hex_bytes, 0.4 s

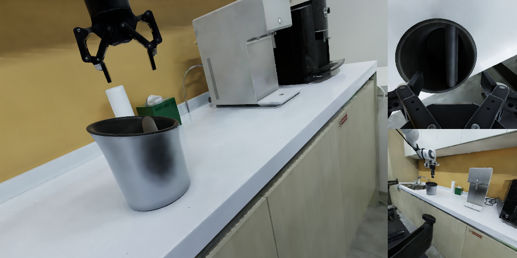R -125 11 467, 0 100 3, 97 -1 25, 80. Camera 257, -8 30 95, 97 25 0

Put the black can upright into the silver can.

7F87FD8038028097FC000
